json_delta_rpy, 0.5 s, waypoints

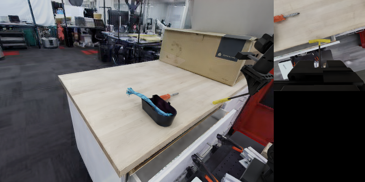R 195 -170 149, 26 -5 -97, -24 -97 -1, 7. Camera 98 558 393, 69 -55 -48, -59 -80 8

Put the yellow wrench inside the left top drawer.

{"arm": {"position": {"x": -24.5, "y": 9.1, "z": 2.2}, "rotation": {"roll": 0.4, "pitch": 2.5, "yaw": -3.9}, "grip": 0.00}}
